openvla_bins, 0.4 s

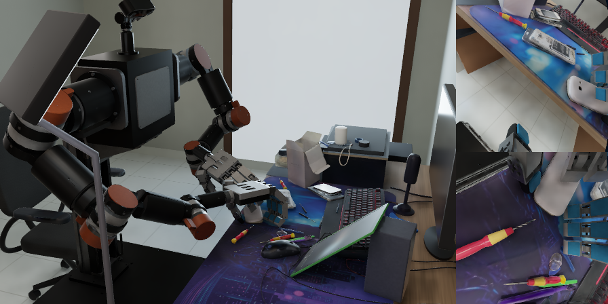R 85 225 1539, 8 94 32, -100 6 7, 59, tips -99 -57 141, -112 -131 143, -85 -147 139, -59 -164 137. L 18 173 1676, 43 74 52, 82 -9 -56, 140, tips -104 37 147, -155 202 129, -125 219 128, -92 230 129. Camera 754, 0 -94 -34

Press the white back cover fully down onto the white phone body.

128 128 128 128 128 128 97 128 128 128 129 129 128 129 129 128 129 129 128 128 129 128 128 128 128 250 128 128 128 128 128 128 128 128 128 128 128 128
